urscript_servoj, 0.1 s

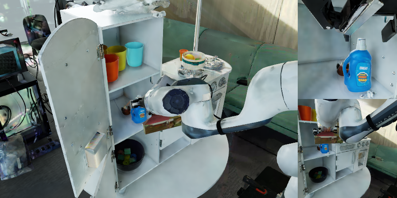R joints -42 -29 69 -130 -44 151 88, 572 246 55, 81 -31 -51, -36 -93 0, 60. Camera -59 755 589, 64 -54 -54, -65 -76 0
servoj([-0.7361, -0.4988, 1.2073, -2.2714, -0.7700, 2.6392, 1.5362])
rq_move(87)

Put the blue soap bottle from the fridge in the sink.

servoj([-0.7632, -0.5081, 1.2280, -2.2575, -0.7890, 2.6412, 1.5539])
